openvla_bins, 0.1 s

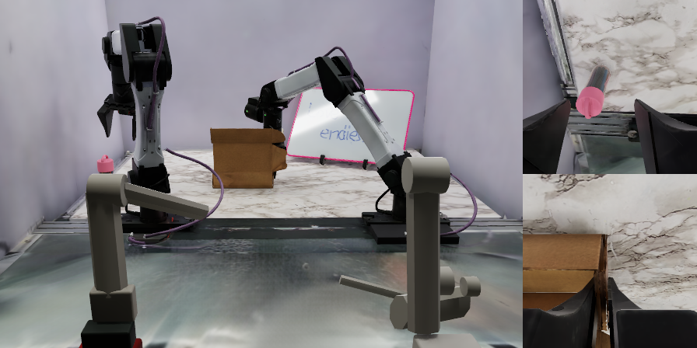R 34 -5 1481, 0 89 45, 100 1 -1, 8. L -386 -116 1327, -10 81 58, 99 13 -2, 68. Camera 461, 0 -96 -29

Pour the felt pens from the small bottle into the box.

128 128 128 128 128 128 0 123 131 122 127 129 126 200
